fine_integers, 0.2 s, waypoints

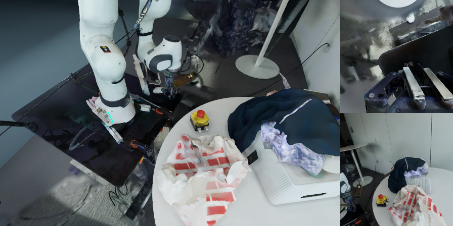R 142 262 13, 0 0 -100, -36 -93 -1, 23. Camera 490 -368 696, -33 57 -75, 87 50 0
14202,26245,1323,-30837,5730,-48,2334

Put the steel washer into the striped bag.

14711,26442,3841,-30828,5861,-109,14
